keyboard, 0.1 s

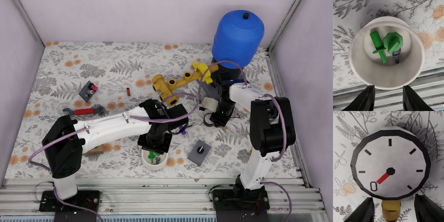R 254 927 479, 0 100 0, 49 0 87, 38. L -7 835 317, -1 100 -1, 96 0 -27, 29. Camera 956, 3 87 49, 100 -4 0

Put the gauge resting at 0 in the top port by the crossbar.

R> w1 L> x1
